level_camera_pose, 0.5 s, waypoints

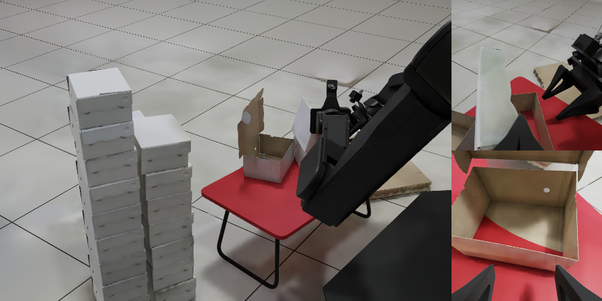R 336 801 1505, -82 51 -28, -31 2 95, 50. L 266 685 1400, 8 30 95, 100 -1 -8, 0. Camera 871, -1 49 87, 100 1 0
R584700626418551472469502595050 L566671600508530595600499492000

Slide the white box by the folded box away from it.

R587692627416553491490501599036 L566678589508532595600499492013
